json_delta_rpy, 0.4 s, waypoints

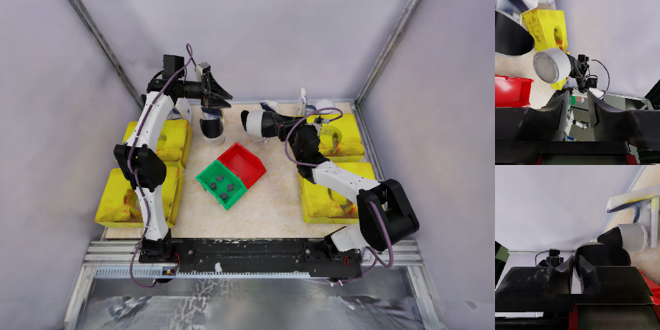R 430 -109 258, 98 21 -5, -4 -9 -100, 12. L 450 62 324, 15 -96 -25, -4 -26 96, 36. Camera -111 -23 857, 49 3 -87, 0 -100 -3

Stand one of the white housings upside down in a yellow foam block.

{"right": {"position": {"x": -24.8, "y": 3.9, "z": 15.6}, "rotation": {"roll": 24.2, "pitch": -4.6, "yaw": -4.8}, "grip": 0.00}, "left": {"position": {"x": -0.2, "y": 0.0, "z": -0.1}, "rotation": {"roll": 0.0, "pitch": 0.0, "yaw": 0.1}, "grip": 0.42}}
